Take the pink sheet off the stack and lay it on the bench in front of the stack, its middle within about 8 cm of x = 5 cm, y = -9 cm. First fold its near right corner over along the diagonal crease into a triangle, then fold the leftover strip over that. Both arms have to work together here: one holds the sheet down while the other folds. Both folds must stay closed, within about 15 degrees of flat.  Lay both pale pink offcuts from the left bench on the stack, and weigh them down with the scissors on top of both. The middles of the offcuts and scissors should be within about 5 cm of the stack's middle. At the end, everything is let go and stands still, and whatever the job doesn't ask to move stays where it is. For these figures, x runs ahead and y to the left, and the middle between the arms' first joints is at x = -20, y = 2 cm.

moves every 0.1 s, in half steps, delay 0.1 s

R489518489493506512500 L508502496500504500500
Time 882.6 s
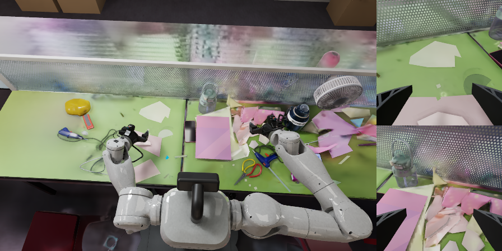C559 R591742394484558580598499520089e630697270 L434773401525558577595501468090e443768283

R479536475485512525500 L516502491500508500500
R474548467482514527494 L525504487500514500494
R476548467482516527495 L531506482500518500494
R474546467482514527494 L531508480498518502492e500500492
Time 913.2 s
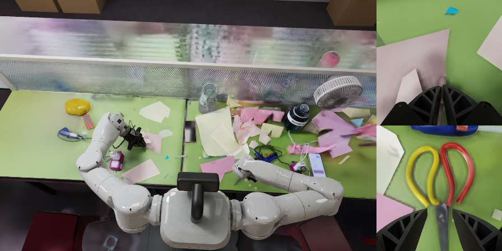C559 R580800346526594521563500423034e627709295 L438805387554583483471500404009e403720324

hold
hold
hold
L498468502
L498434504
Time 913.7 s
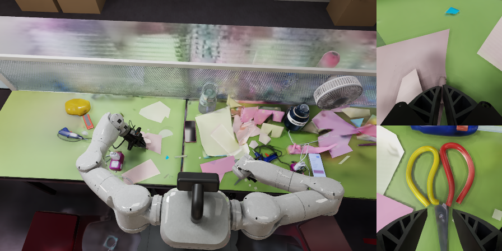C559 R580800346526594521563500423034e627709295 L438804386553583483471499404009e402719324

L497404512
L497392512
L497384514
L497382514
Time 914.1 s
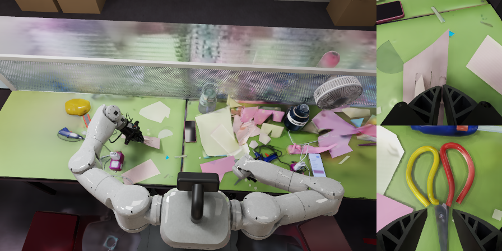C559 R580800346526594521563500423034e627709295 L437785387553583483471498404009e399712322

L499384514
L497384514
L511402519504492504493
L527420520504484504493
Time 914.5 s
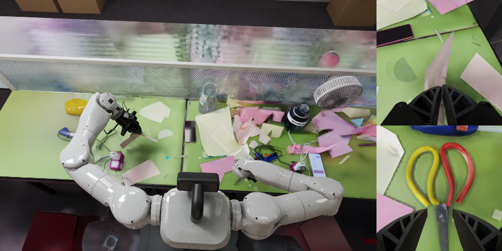C559 R580800346526594521563500423034e627709295 L438764389554582483473499404009e397698322

L551454517504478500493
L563478516502474500493
L548492507500482500493
L551494509502482500493
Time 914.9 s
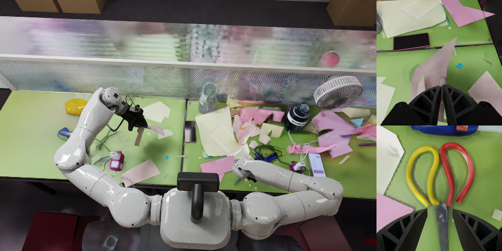C559 R580800346526594521563500423034e627709295 L448755393555583493489499401009e396694320

L561498512500472500493
L558498507500478500493
L556500507500480500493
L565500512500474500493
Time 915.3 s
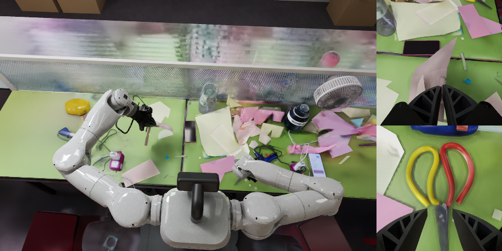C559 R580800346526594521563500423034e627709295 L460754396556583503507500400009e395694320

L558502507500478500493
L560502506500480500493
L565502510500474500493
L560500505500480500493
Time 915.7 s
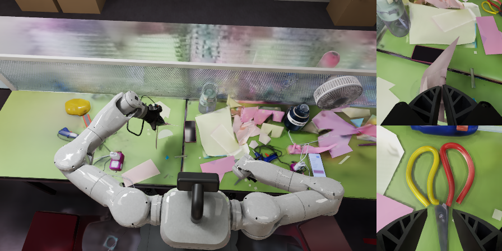C559 R580800346526594521563500423034e627709295 L472754399554583515526500403009e396695321

L560502505500480500493
L567504510500474500493
L564504502500480500493
L562504504498480500493
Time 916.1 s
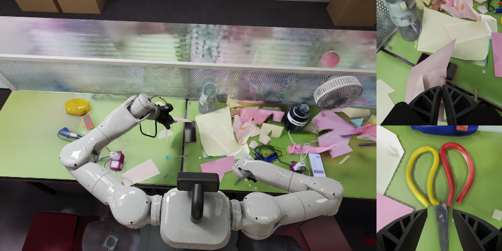C559 R580800346526594521563500423034e627709295 L484754401550583525543501410009e399697325

L569504510498474500493e532510536
L564504504500480498493e530502532
L560504503500480500493
L565500510500474502493
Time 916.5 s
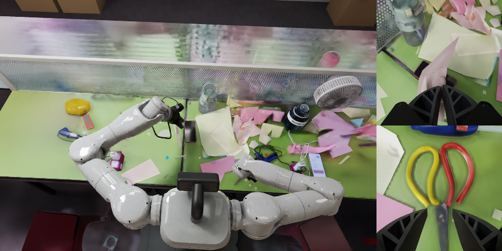C559 R580800346526594521563500423034e627709295 L496754404545583533559500419009e405700332

L566504500498482500493
L566504502498480500493e548482539
L567502510500472500493e559470543
L559496509502480502493
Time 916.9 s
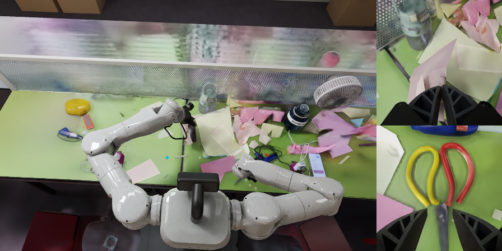C559 R580800346526594521563500423034e627709295 L508755406539583541574499432008e414701339

L561498508500480502493
L565502512500474502493
L562502506500482502493
L558516507500486500493
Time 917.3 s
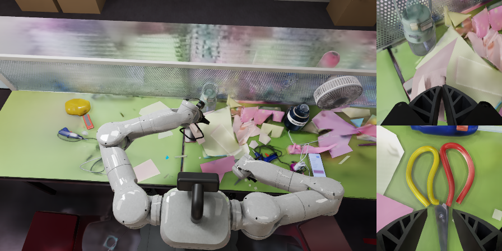C559 R580800346526594521563500423034e627709295 L522754409530583547585500447008e429699347

L559528515500484500493
L544526503498492502493
L538536504
L537550512
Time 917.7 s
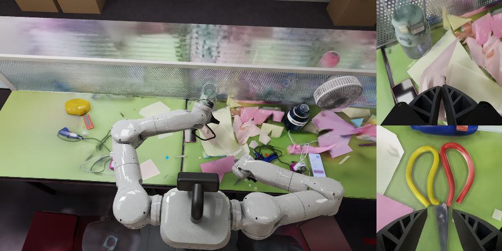C559 R580800346526594521563500423034e627709295 L530758411526583550588500453008e439700351

L530548504
L532546504
L539552512
L532546504
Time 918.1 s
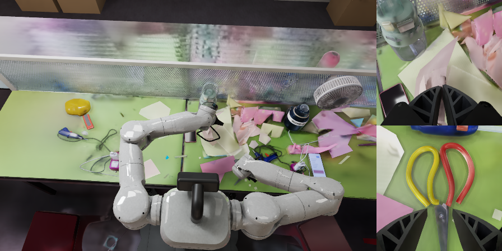C559 R580800346526594521563500423034e627709295 L537767413526583550589500454008e446704352

L532546504
L539554512
L532548506
L532546504e542534494
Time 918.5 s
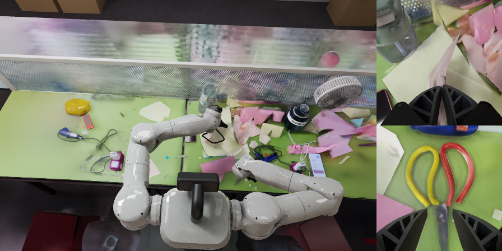C559 R580800346526594521563500423034e627709295 L544776415526583549589500453008e455709352

L537552512e551538489
L534548502
L532546502
L532546506
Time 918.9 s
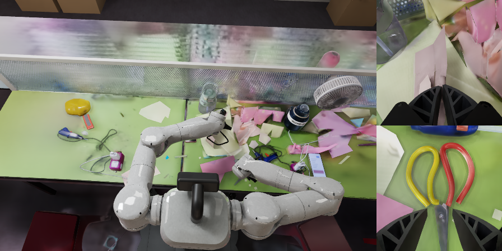C559 R580800346526594521563500423034e627709295 L551785418526583549589500454008e464714350

L532546504
L520526501
L514520501
L514522505
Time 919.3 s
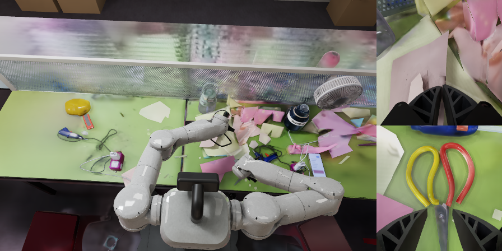C559 R580800346526594521563500423034e627709295 L556792419526583549589500454008e472717348

L516524503
L514520501
L510516499
L508514500
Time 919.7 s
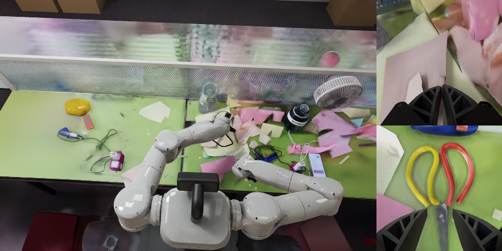C559 R580800346526594521563500423034e627709295 L559795420526583549589500454008e477718346

L506512502
L506512502
L508512502
L508510500
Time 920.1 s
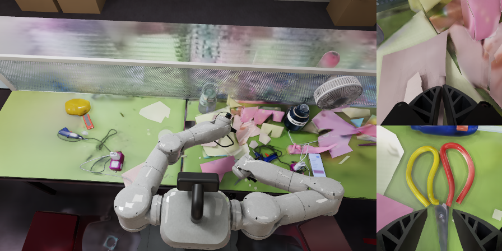C559 R580800346526594521563500423034e627709295 L560797420526583549589500454008e480719345

L504506498
L500504498
L498504498
hold
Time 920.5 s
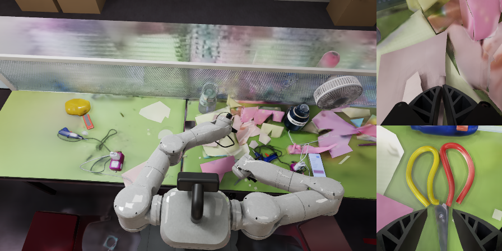C559 R580800346526594521563500423034e627709295 L561798420526583549589500454008e482719344

hold
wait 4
L500500500500498500533
L500500500500498500533
L502498500500500500524
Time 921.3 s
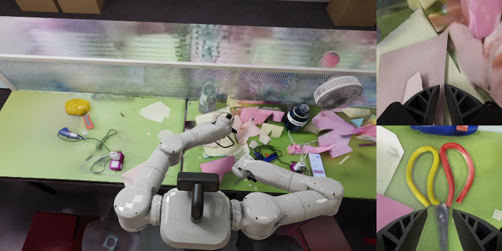C559 R580800346526594521563500423034e627709295 L561799420525583549589500454025e482720344

L502498500500500500506
hold
hold
hold
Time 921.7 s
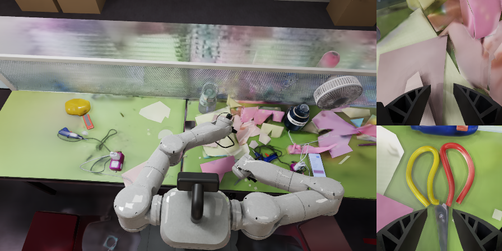C559 R580800346526594521563500423034e627709295 L561799420525583549589500454040e481719344

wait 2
L498480498
L498460496
L489438491
L479428485
L463440476
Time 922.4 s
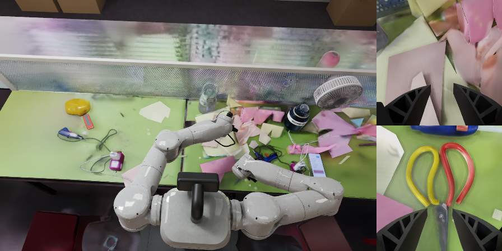C559 R580800346526594521563500423034e627709295 L559790418525583549589500454040e476717347

L450456469e413506515
L446468467e416514509
L444482463500504496500
L440490461500508498500
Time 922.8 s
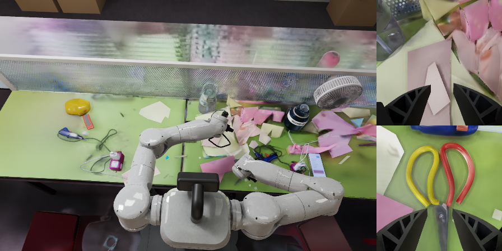C559 R580800346526594521563500423034e627709295 L550781411526583550588500453040e460716350

L434492462500508500500
L436498462502512498500
L434502462502514498500
L432508462500514500500
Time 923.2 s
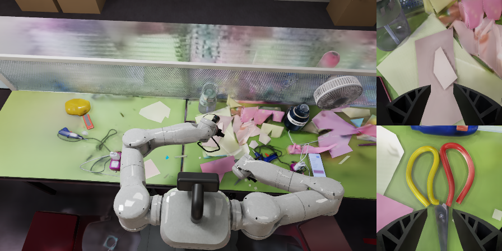C559 R580800346526594521563500423034e627709295 L539779403531582548584499446040e443716349

L457506476500508500500e447512481
L456506474500508500500e447514477
L448506463500512498500
L434508462502514498500
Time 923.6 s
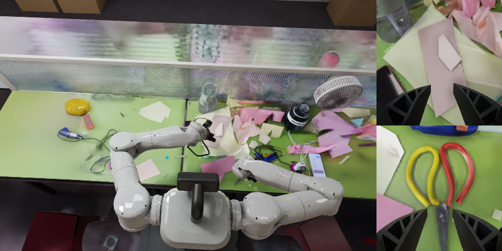C559 R580800346526594521563500423034e627709295 L529779397536582546579499439040e430717345

L455508477500508500500
L454508473500508500500
L448504463500514498500
L432508460500514500500
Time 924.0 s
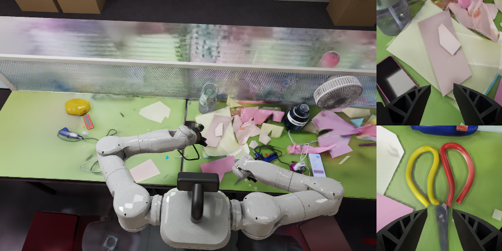C559 R580800346526594521563500423034e627709295 L519780391541581543574499433040e418716339

L455506477500508500500
L456506474500508500505
L448504463502512498505
L434508460502512500500
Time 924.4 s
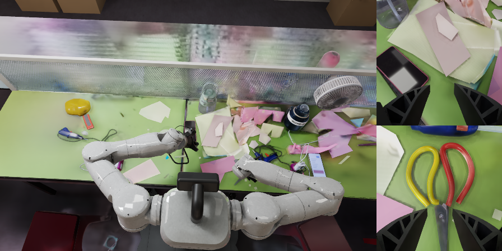C559 R580800346526594521563500423034e627709295 L510780385545580540568499426043e407714331

L454506475500508500500
L456504474500508500500
L446504465500512498500
L434506460500512498500
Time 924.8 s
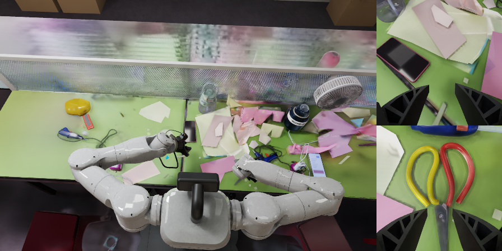C559 R580800346526594521563500423034e627709295 L500781378549579536561499421045e398710322

L455504477502508500500
L457502476502508500500
L448502465502512498500
L434506462500512500500
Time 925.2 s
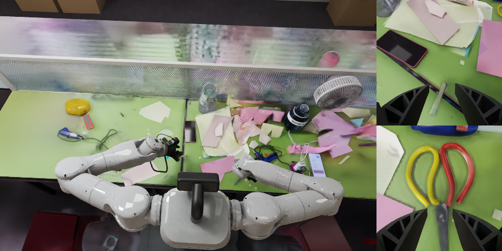C559 R580800346526594521563500423034e627709295 L490782372553578533554499416045e391706311

L457504476500506500500
L457502476500508500500
L450502463500514498500
L434504462502512500500
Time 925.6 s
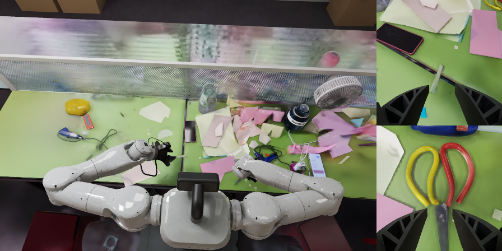C559 R580800346526594521563500423034e627709295 L480782365556578528547499412045e386703299

L456502474502506500500
L456504474500506500500
L450504463500514498500
L434510460500512500500
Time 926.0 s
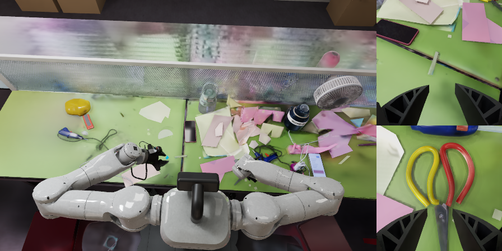C559 R580800346526594521563500423034e627709295 L471782359559577525539499408045e384699288

L455508477
L459514476500506500505
L450518465500512498505
L442524463498508500500
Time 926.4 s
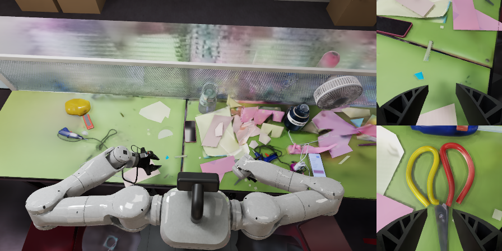C559 R580800346526594521563500423034e627709295 L462784353562576521532500405048e383697280

L446532467500508500500
L452540469500508500500e502484494
L456540470e500486500
L475528475
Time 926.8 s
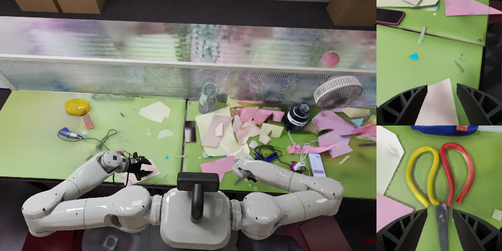C559 R580800346526594521563500423034e627709295 L452790348563575518526501403049e384694276

L481522483498502500500
L483522487
L481524483498504500500
L487518487
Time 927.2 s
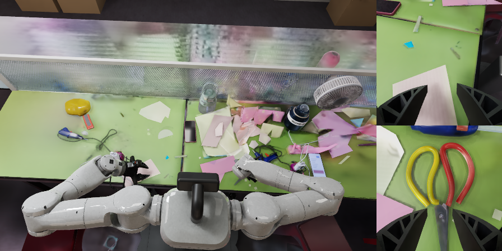C559 R580800346526594521563500423034e627709295 L448794345564575517525501403049e384694276

L489516489
L491514490
L491512490
L494510492500502500500
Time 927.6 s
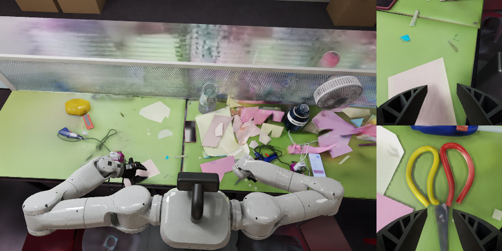C559 R580800346526594521563500423034e627709295 L445797344564575516524500403049e384694277

L492510492
L492510492
L496508492
L500504494
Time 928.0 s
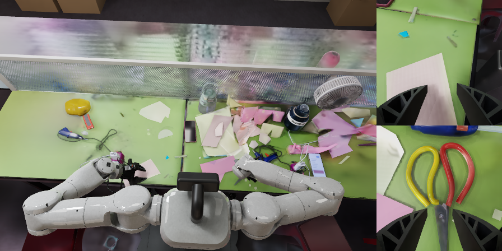C559 R580800346526594521563500423034e627709295 L444798343564575516523500403049e384694277

L500502496
hold
hold
hold
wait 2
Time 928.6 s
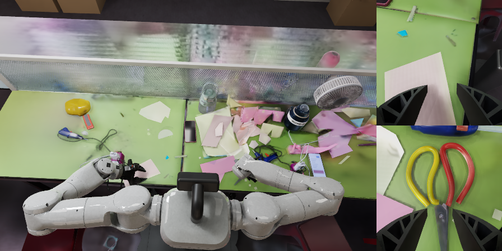C559 R580800346526594521563500423034e627709295 L444799342564575515523500403049e384694277

hold
R500512498500498500500 L500510500500502500500
R500520498500496500500 L500516498
R502524494500496498500 L502518498
R502520496 L502514498
R500518496498496500500 L502510500
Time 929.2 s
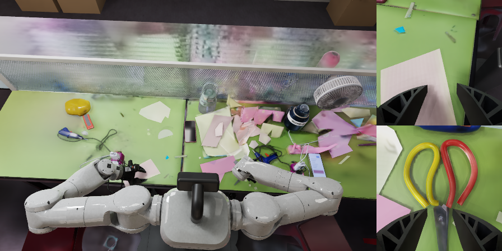C559 R580803346526594522565500424034e626710295 L444801342564575515522500403049e384695278

R500514498 L500508500
R500512498 L500510500
R500510500 L500512500
R500508500 L502510500
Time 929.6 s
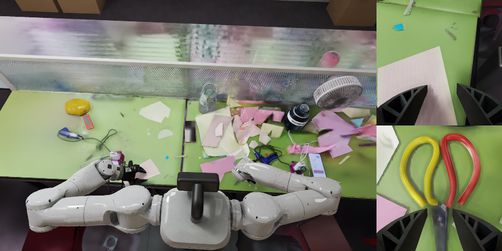C559 R580806346526594522566500425034e626711295 L444803342564575515522500403049e383696279

R498508500 L502506500
R498508498
R500504498500500500465 L500500500500500500460
R500502500500500500465 L500500500500500500460
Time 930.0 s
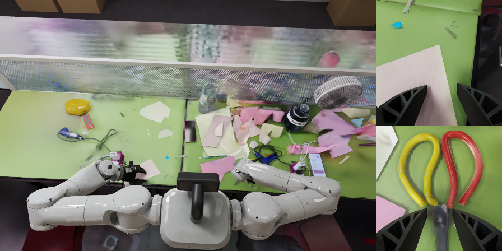C559 R580807346526594522566500425028e626711296 L444804342564575515522500403042e383696280

R500502500500500500479 L500500500500500500465
R500502500500500500479 L500500500500500500484
R500500500500500500479 L500500500500500500492
L500500500500500500492
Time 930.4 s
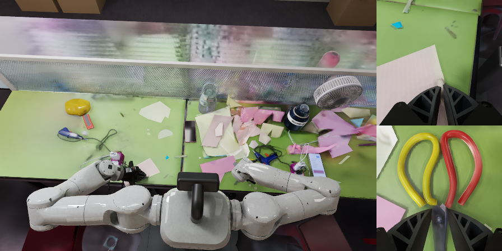C559 R580807346526594522566500425021e626711296 L444804342564575515522500403010e383696280

L500500500500500500492
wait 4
L498470500
L496440502
L496450508
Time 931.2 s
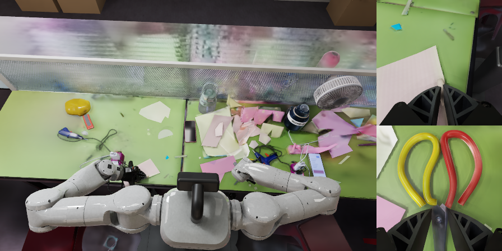C559 R580807346526594522566500425021e626711296 L444801341564576514522499402009e384695278

L496450508
L496436502
L494422508
L494424508
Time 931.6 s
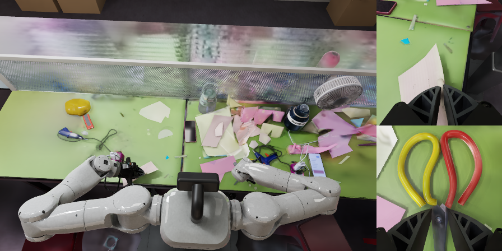C559 R580807346526594522566500425021e626711296 L443789342564576514522499402009e384691271

L494424508
L494424508
L496450506
L509454514502498500492e505486490
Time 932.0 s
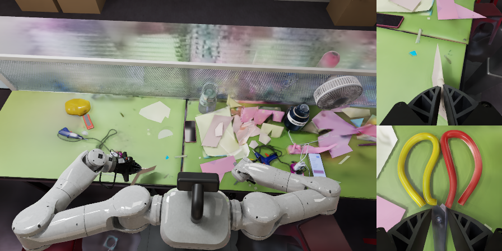C559 R580807346526594522566500425021e626711296 L442775343564576514522500403009e386688265

L519442517500496500492e504486492
L517452511
L529470522500492500492
L548476535500488500492
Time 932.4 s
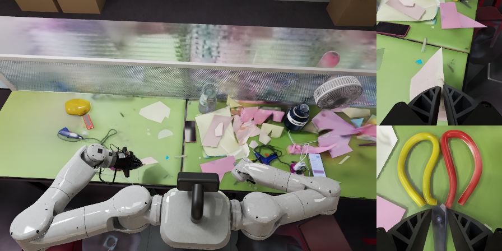C559 R580807346526594522566500425021e626711296 L445766346563576517526500403009e386686264

L550478531502492500492
Re500490508 L552488531502492498492
Re498490508 L558496537502488498492
L568496538500490498492
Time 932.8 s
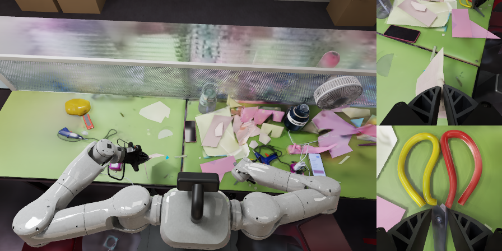C559 R580807346526594522566500425021e626711296 L454764354561576523535500406009e385689268

L545494523
L546494525502494500492
L552498535502486500492
L570496536500490498492
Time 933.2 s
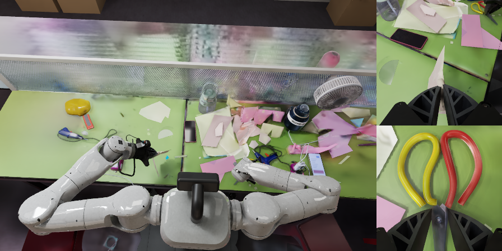C559 R580807346526594522566500425021e626710297 L463764361559576528543500410009e384693276

L545496521
L547494523502496498492
L552498535502488500492
L568496536500490498492
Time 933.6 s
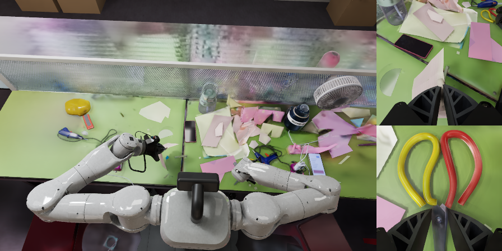C559 R580807346526594522566500425021e626710297 L473764367556576533550500413009e384698287

L547496521
L545496523500494500492
L550498535500486500492
L568494538500490498492
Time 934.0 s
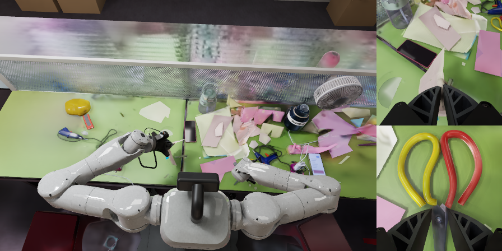C559 R580807346526594522566500425021e626710297 L482764374554576537556500417009e386703299

L543498522
L545496523500494498492
L552498535500486500492
L568498536500488500492
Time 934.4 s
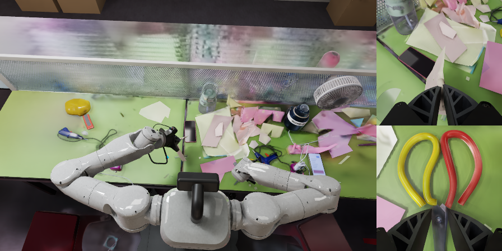C559 R580807346526594522566500425021e626710297 L492763381551576541563500422009e391707311

L547498519
Re498490508 L545498521500496498492
Re498490508 L550498535500488500492
L566496538500488498492
